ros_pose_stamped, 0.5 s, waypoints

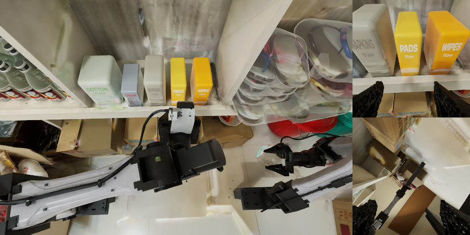R 153 -420 317, 8 91 -41, -78 -20 -59, 82. L 254 -13 606, 93 -3 -37, -4 -100 -3, 66. Camera 51 6 1038, 40 -2 -92, -3 -100 1
right_pose: {position: {x: 0.1525, y: -0.4197, z: 0.3167}, orientation: {x: -0.745, y: 0.386, z: 0.207, w: 0.503}}
right_gripper: {position: 0.0817}
left_pose: {position: {x: 0.2536, y: -0.0130, z: 0.6059}, orientation: {x: -0.826, y: 0.027, z: -0.563, w: 0.000}}
left_gripper: {position: 0.0656}

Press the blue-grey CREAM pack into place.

right_pose: {position: {x: 0.1525, y: -0.4197, z: 0.3166}, orientation: {x: -0.746, y: 0.386, z: 0.207, w: 0.502}}
right_gripper: {position: 0.0822}
left_pose: {position: {x: 0.2296, y: 0.0029, z: 0.6120}, orientation: {x: -0.818, y: 0.038, z: -0.574, w: 0.004}}
left_gripper: {position: 0.0652}
